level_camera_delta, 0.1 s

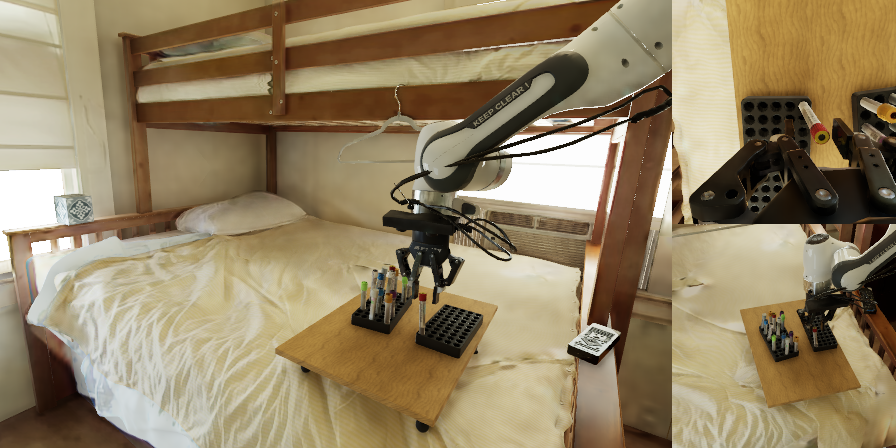R 195 303 700, -2 100 -9, -81 4 59, 40. Camera 617, 1 22 98, 100 -3 0

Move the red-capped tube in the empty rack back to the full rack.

R500499501500500500499
